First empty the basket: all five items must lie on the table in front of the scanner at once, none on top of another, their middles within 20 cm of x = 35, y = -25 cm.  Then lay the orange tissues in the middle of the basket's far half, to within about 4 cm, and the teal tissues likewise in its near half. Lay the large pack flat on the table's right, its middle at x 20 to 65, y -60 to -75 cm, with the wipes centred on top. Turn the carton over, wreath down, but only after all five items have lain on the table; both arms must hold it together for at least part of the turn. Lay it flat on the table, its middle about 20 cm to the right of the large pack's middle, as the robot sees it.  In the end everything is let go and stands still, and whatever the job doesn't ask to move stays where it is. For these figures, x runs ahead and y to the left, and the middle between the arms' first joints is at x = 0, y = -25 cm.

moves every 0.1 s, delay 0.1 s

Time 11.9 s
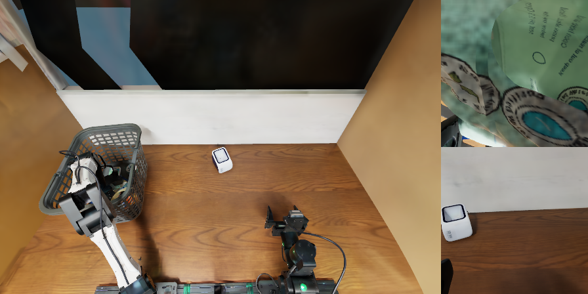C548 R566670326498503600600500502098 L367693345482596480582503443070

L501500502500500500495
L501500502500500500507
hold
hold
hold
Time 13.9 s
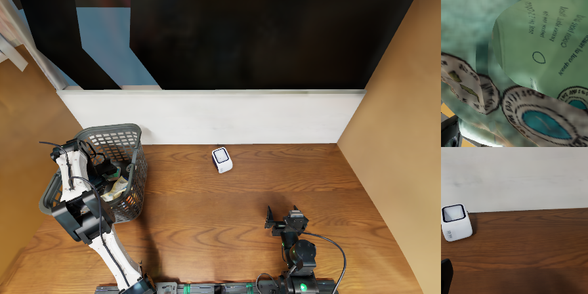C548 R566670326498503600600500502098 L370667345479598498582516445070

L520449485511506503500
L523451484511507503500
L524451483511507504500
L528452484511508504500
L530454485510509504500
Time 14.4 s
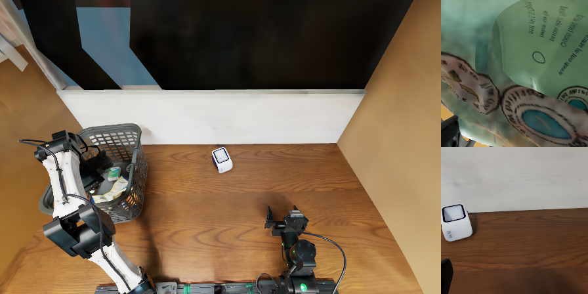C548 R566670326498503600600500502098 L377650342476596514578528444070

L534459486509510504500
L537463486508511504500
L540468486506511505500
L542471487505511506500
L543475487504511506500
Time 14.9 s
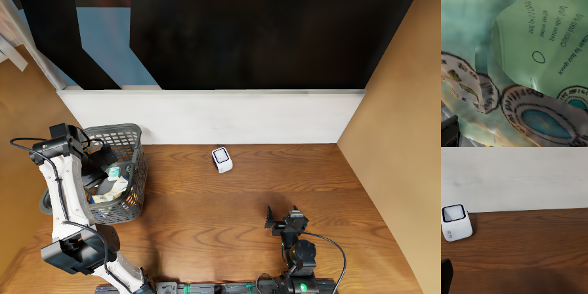C548 R566670326498503600600500502098 L391637341474592529569539439070

L542479486503511507500
L541482484502510507500
L540484484502509508500
L538487484501508508500
L537489483501508508500
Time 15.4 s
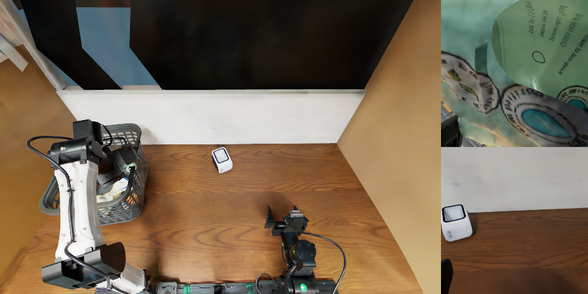C548 R566670326498503600600500502098 L410631341476589538555545429070

L536494483500507508500
L535498483499507508500
L534502483498507508500
L532506484497506507500
L530510484496506507500
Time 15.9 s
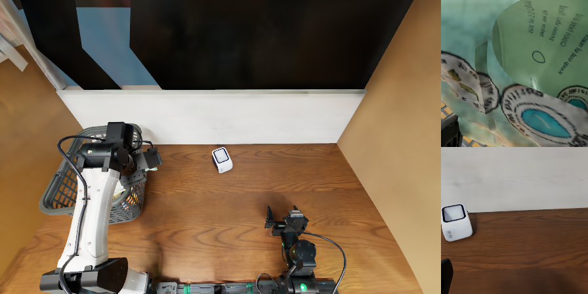C548 R566670326498503600600500502098 L429632341478589541540546421070

L528513485496506507500
L526516485495506507500
L524517486496506507500
L524518487496506507500
L524520489496506507500
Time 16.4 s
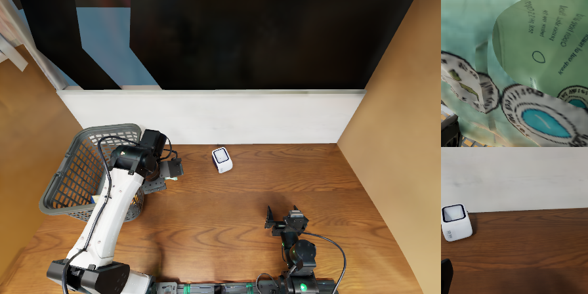C548 R566670326498503600600500502098 L445640339480592535527539412070

L524521492496506507500
L523524493495506507500
L523526494494506507500
L523527494494506507500
L523527494495506507500
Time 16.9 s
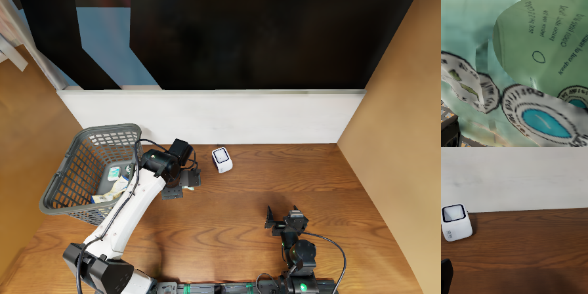C548 R566670326498503600600500502098 L460650338481594529514532406070

L523527494495507508500
L522527494495507508500
L522527495495507508500
L522527494496507508500
L522527494496508507500
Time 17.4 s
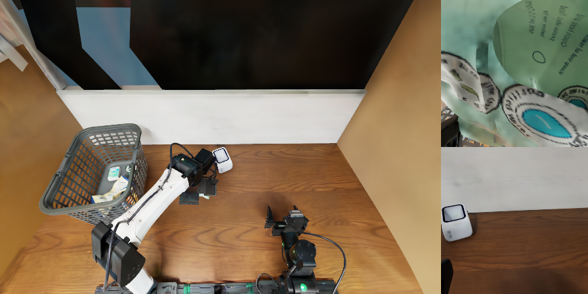C548 R566670326498503600600500502098 L474662337479595522502523403070

L522527494496508507500
L521528494495508507500
L522529494495508507500
L523528494496508506500
L524526494496508506500
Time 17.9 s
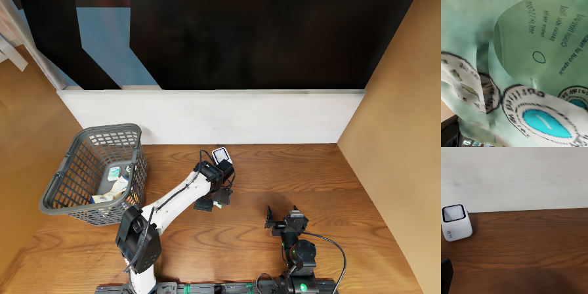C548 R566670326498503600600500502098 L486675336475595517489514402070

L525525495497508505500
L526525497497508504500
L526524498498507503500
L525524498498507503500
L524526498498507503500
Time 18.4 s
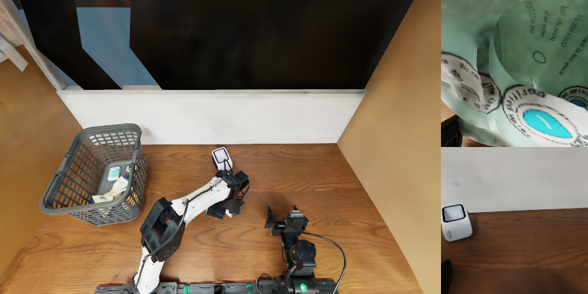C548 R566670326498503600600500502098 L498689334471595512479506402070

L521528498499507502500
L517529499499507502500
L509517499499505502500
L503517499499504502500
L502516501501504501500
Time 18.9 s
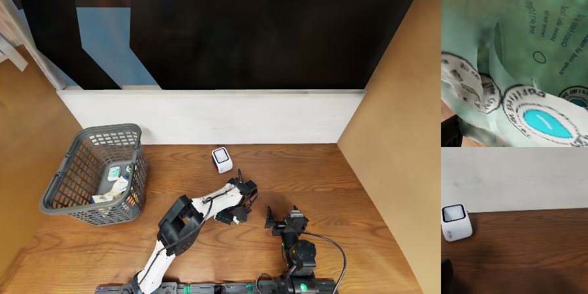C548 R566670326498503600600500502098 L505701334470595510474502403070

L501518500501504501500
L495516495499504504500
L492515494498503505500
L492513495499503504500
L493512496500503503500
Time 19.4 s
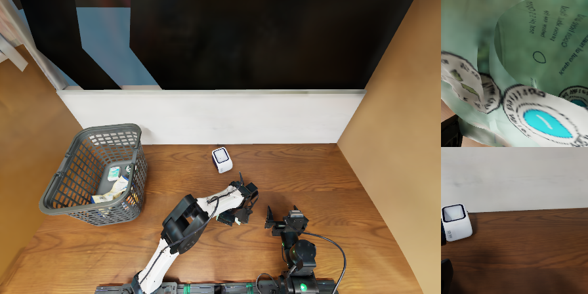C548 R566670326498503600600500502098 L507708335472595512474504404070

L492511495499503504500
L492510495499503504500
L492510495499503504500
L492510496500503503500
L492509496500503503500
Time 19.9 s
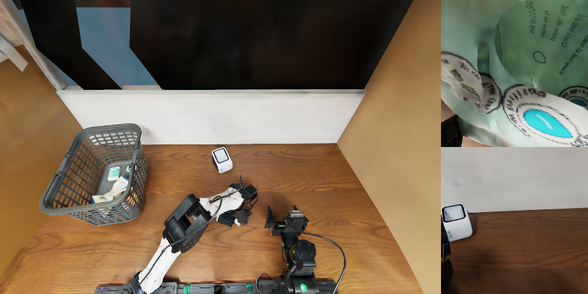C548 R566670326498503600600500502098 L507712335472595512474504404070

L492505495499503504528
L491504495499503504528
L492503495499503504515
L492503495499503504500
L492503495499503504500
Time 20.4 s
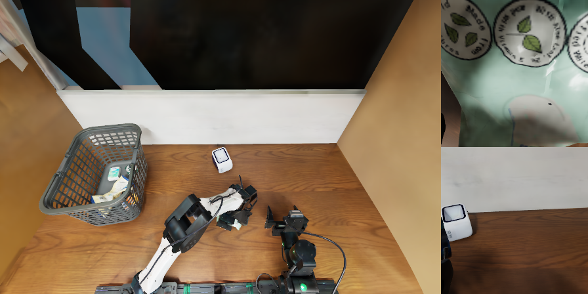C548 R566670326498503600600500502098 L507712335472595512474504404097

L492503495499503504500
L492503495499503504500
L492503495499502503500
L492503495499501503500
L492503495499501503500
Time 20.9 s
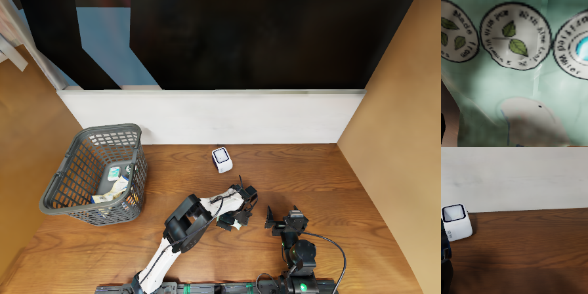C548 R566670326498503600600500502098 L507712335472595512472504404097

L492503495499501503500
L492503495499501503500
L492503495499501503500
L492503495499501503500
L494495494499501503500
L497487493499501503500
L502474492
L508461495
L507452502504498496500
L500448506505495494500
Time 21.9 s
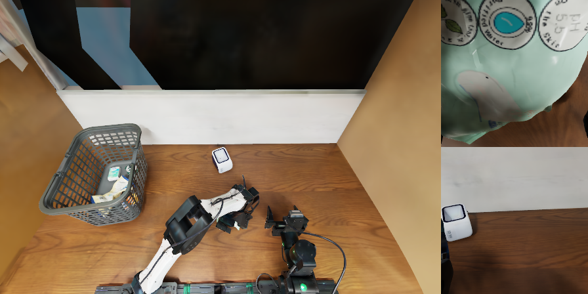C548 R566670326498503600600500502098 L506707331466594508470497405097

L489445508506493493500
L485442511508492491500
L478444514509490491500
L471449512508489492500
L465455509507489494500
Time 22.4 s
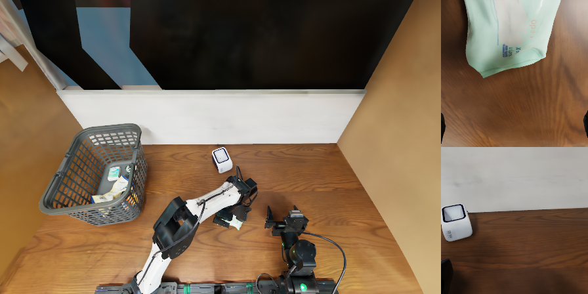C548 R566670326498503600600500502098 L501691333472595511477505403097

L462459506506489495500
L462460506506489495500
L462460506507489495500
L461461506507489495500
L460461505507489495500
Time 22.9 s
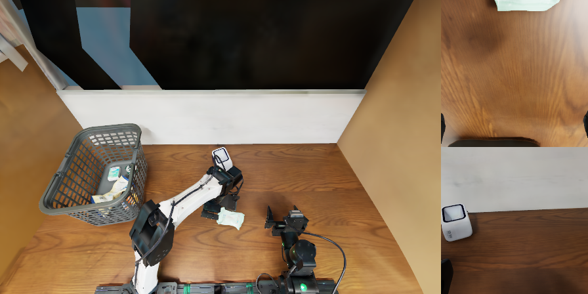C548 R566670326498503600600500502098 L488678335475596513490511401097

L459462504507489495500
L459463504508490495500
L459464503508490495500
L459465502507490496500
L459466501507491496495
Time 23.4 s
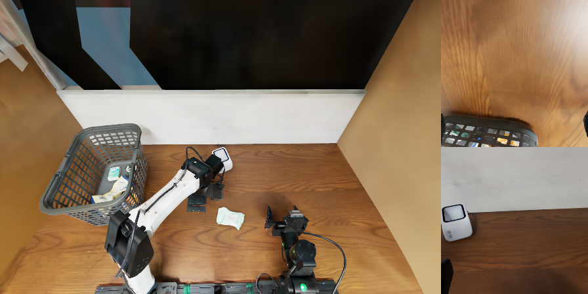C548 R566670326498503600600500502098 L473667337479596518506519402097

L460466501507491496495
L460465501508492495494
L460464501508492495500
L461463501509492495495
L462461501509492495500
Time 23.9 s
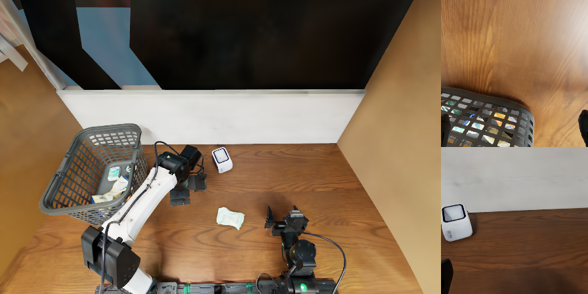C548 R566670326498503600600500502098 L458658338481596521520525405088

L463460502511492495500
L462459502511492495500
L462460501511492495495
L462460500511492495495
L462461499511492496495
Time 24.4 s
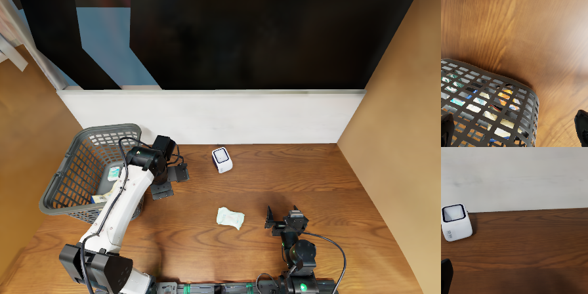C548 R566670326498503600600500502098 L443648340482595526534531411082

L463462499511492496500
L462463498511492496500
L462464497510492496500
L461466497510492496500
L462470499510492496500
